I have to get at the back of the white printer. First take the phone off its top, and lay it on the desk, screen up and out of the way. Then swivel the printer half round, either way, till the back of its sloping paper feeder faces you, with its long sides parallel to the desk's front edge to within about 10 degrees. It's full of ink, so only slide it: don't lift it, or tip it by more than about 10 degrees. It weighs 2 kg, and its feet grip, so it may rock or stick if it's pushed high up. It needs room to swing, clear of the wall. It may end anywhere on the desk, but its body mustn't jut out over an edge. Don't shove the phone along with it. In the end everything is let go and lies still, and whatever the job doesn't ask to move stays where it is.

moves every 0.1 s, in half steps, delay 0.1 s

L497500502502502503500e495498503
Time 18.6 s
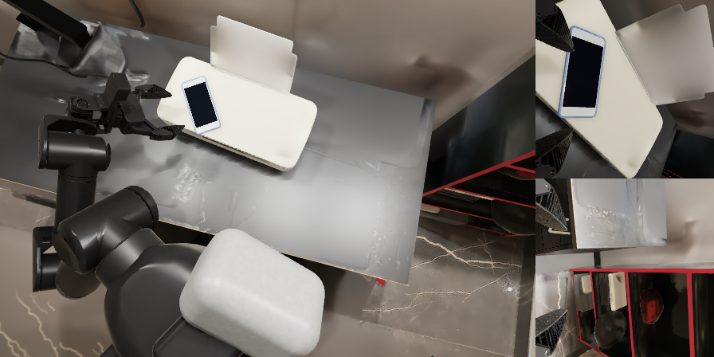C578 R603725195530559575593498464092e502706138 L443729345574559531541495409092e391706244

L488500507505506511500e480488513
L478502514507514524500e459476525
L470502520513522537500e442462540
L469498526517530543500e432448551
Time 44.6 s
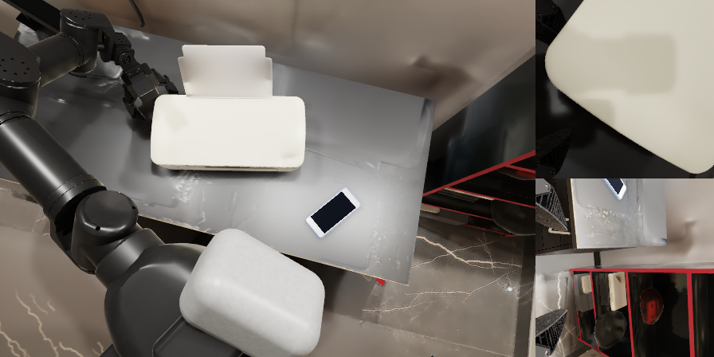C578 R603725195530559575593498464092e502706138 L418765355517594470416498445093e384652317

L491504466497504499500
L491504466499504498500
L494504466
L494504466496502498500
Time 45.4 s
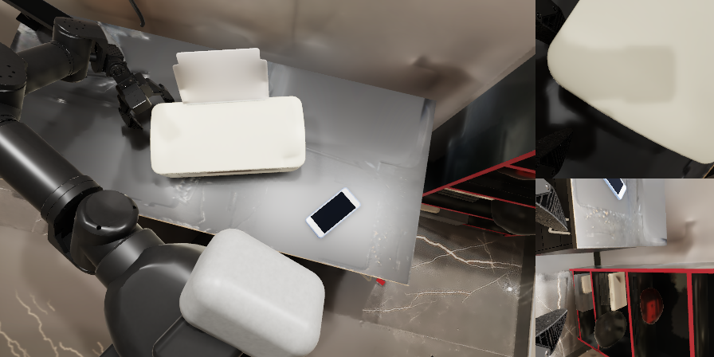C578 R603725195530559575593498464092e502706138 L416766348520594472416501445093e380648313

L495504465499504498500
L495504465
L497504464496502498500
L497504464
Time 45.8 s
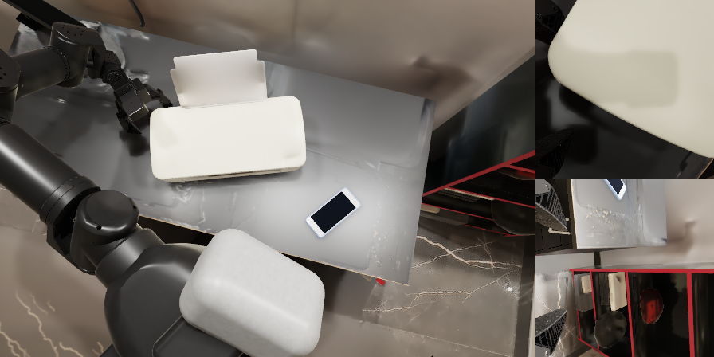C578 R603725195530559575593498464092e502706138 L415766345522594473416503446093e378646312

L497504464
L497504464496504498500
L497504464
L498502462
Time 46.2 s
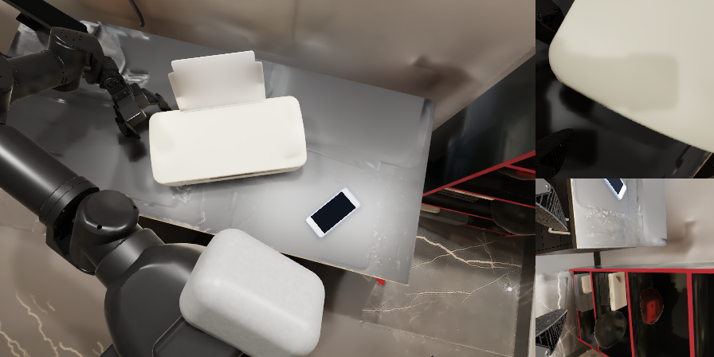C578 R603725195530559575593498464092e502706138 L415766341523594473416505446093e377645310

L499502463496502498500
L500502465
L499502463
L499504463496504498500
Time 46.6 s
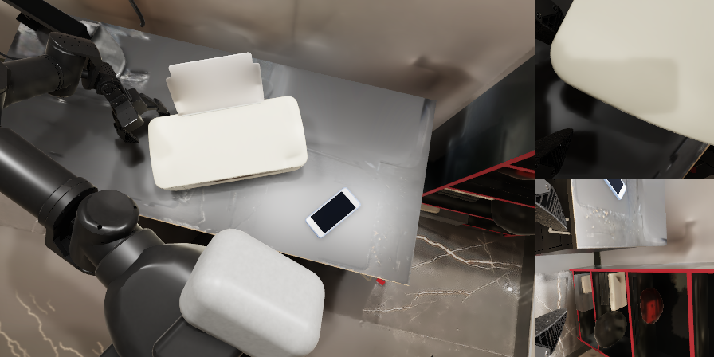C578 R603725195530559575593498464092e502706138 L414766338524593473416505446093e376643308

L500504462496504498500
L499502461496504498500
L499502461
L501502464
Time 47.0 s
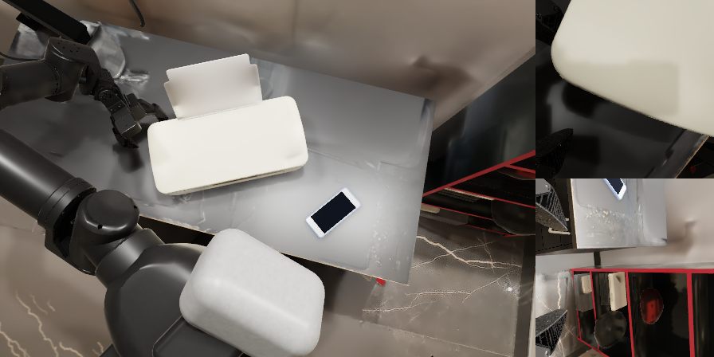C578 R603725195530559575593498464092e502706138 L414767334525593474416507446093e375642307

L501502464
L502502461496504498500
L502502461495504496500
L503502463496504498500
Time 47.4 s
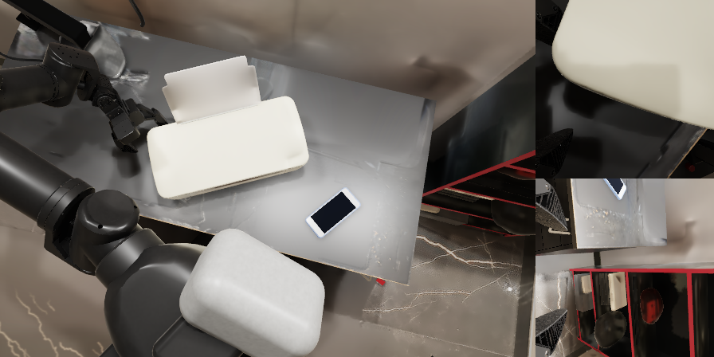C578 R603725195530559575593498464092e502706138 L413767331525593474416508447093e373640305

L503502463
L504500460496502498500
L505500462495502496500
L505500462496502498500
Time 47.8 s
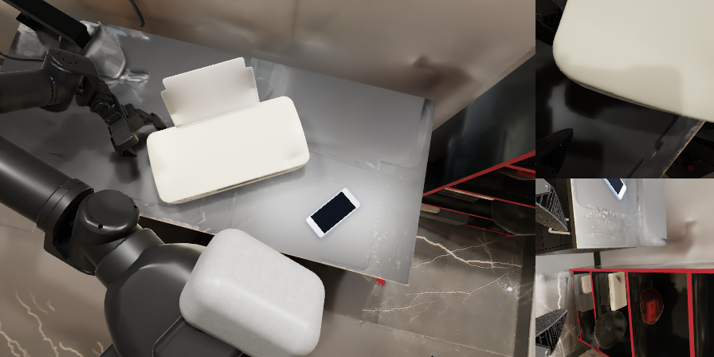C578 R603725195530559575593498464092e502706138 L413767327526593474416509447093e372639304

L503500463
L506500459495504499500
L506500464495504499500
L506500464
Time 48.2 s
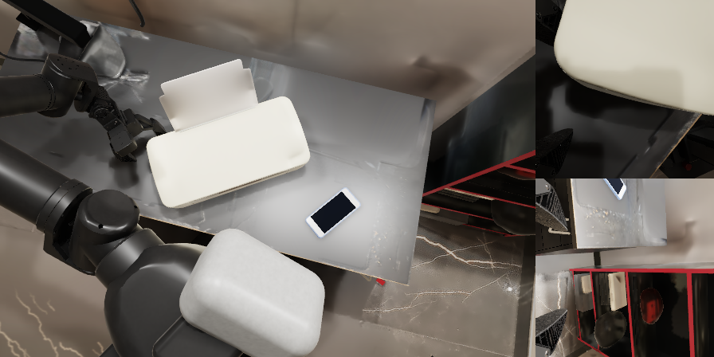C578 R603725195530559575593498464092e502706138 L413767324526593474415509447093e372638302

L506500459
L506500459
L508500460
L508500463
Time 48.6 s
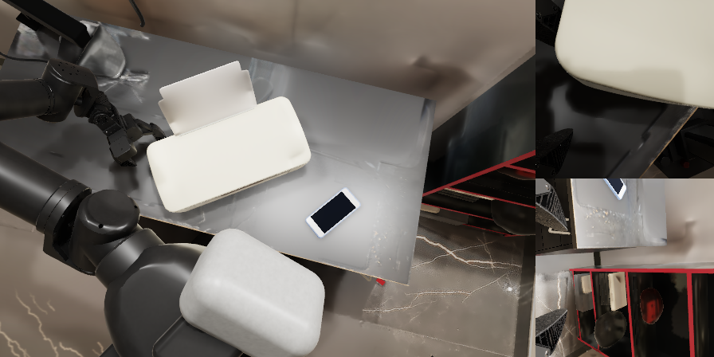C578 R603725195530559575593498464092e502706138 L413767321526593474415509447093e371637301

L502498476
L496496490
L492496502
L492496510
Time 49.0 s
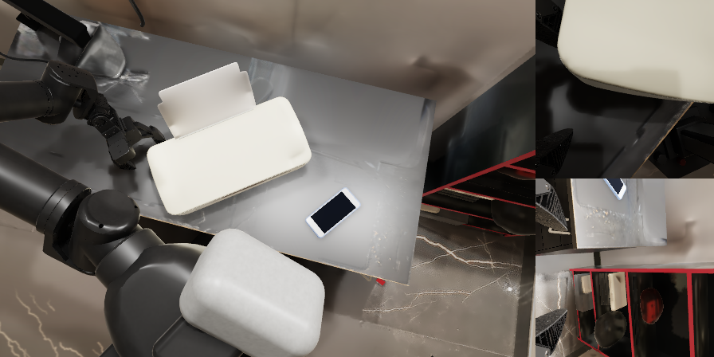C578 R603725195530559575593498464092e502706138 L413767319526592471415508448093e371637301

L495498510
L491492512
L487484513
L483480518
